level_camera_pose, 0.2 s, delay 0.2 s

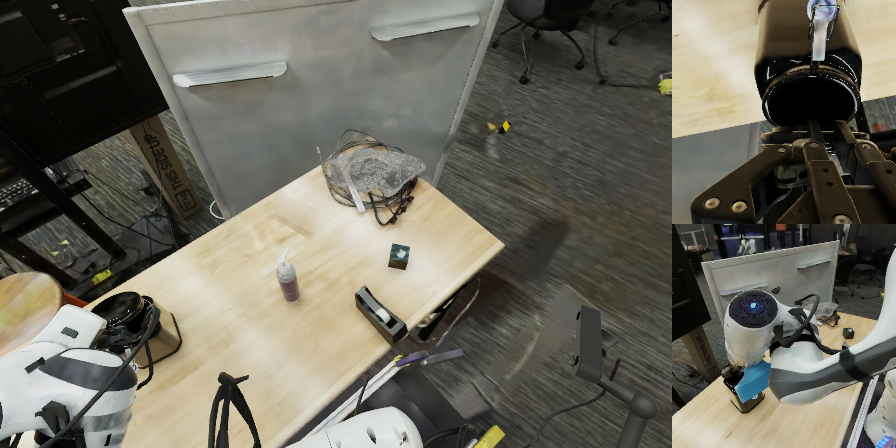R -449 719 211, -18 85 50, -94 -1 -33, 12. Camera 946, 0 84 54, 100 0 0
R388680303482585550406499467012

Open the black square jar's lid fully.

R384668312489595528406500465000
